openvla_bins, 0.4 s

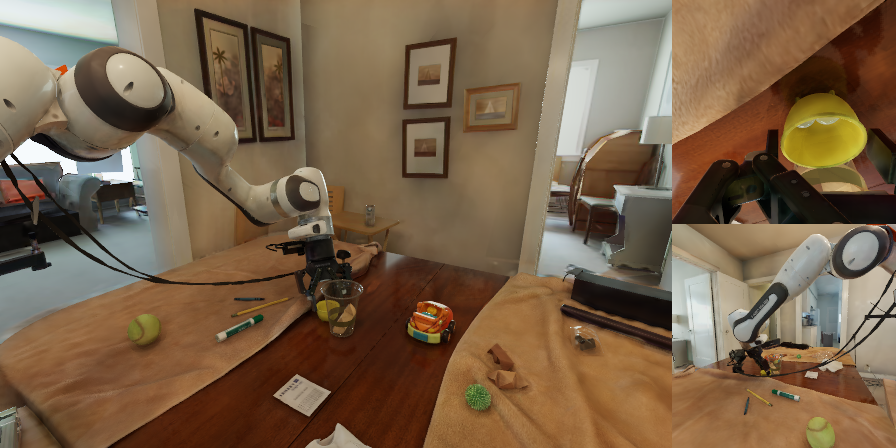R -20 202 810, 16 98 -14, 93 -10 35, 66. Camera 445, -1 -96 -27

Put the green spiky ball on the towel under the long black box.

120 106 130 133 128 129 254
